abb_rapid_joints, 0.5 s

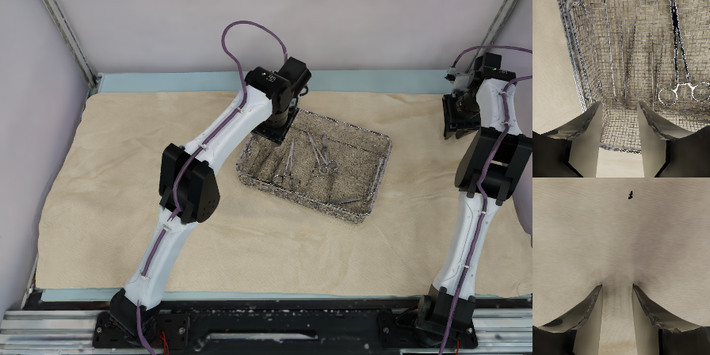R joints -18 149 137 -61 -5 -21, 515 -471 18, 32 0 -95, 5 -100 2, 26. L joints -36 142 142 -74 -14 -6, 434 36 106, 38 2 -92, -42 -89 -19, 31. Camera -174 27 934, 52 1 -86, 0 -100 -1
T_ROB_R: MoveAbsJ [-17.9,149.1,137.0,-60.9,-5.5,-20.8], vmax, fine, tool0;
T_ROB_R: g_MoveTo 25.9;
T_ROB_L: MoveAbsJ [-35.7,142.1,142.4,-73.8,-14.2,-6.2], vmax, fine, tool0;
T_ROB_L: g_MoveTo 30.9;

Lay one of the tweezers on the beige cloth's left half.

T_ROB_R: MoveAbsJ [-18.3,147.6,137.9,-59.3,-8.7,-21.6], vmax, fine, tool0;
T_ROB_R: g_MoveTo 26.5;
T_ROB_L: MoveAbsJ [-36.1,142.1,142.7,-74.6,-14.9,-5.7], vmax, fine, tool0;
T_ROB_L: g_MoveTo 30.5;
